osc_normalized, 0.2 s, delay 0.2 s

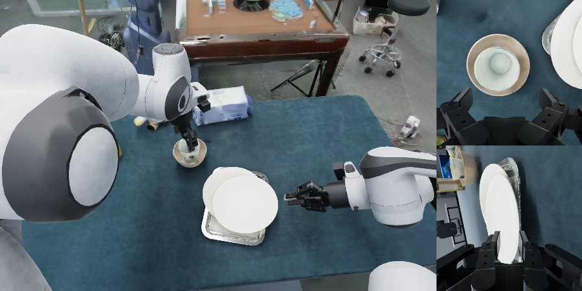R 378 -215 80, 19 84 -52, -18 -49 -85, 25. L 578 107 143, 0 0 -100, -86 -51 0, 85. Camera 23 26 813, 62 -3 -79, -6 -100 -1

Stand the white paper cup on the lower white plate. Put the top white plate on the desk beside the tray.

[0.006, 0.007, -0.017, 0.012, -0.023, 0.018, 0.41, 0.020, -0.012, -0.013, 0.012, -0.004, 0.021, -1.00]
